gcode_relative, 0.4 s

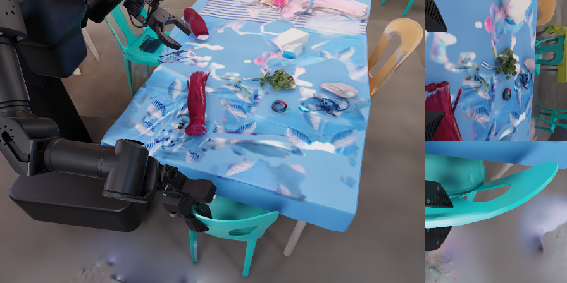R 554 -454 -8, 42 2 -91, -22 -97 -12, 22. L 373 228 155, 81 -13 -57, -15 -99 2, 108. Camera 653 -825 817, -12 63 -76, 99 16 -2

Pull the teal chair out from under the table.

T1 G91 G1 X-22.3 Y-33.2 Z7.2 A-0.5 B0.1 C-1.8 S0.0
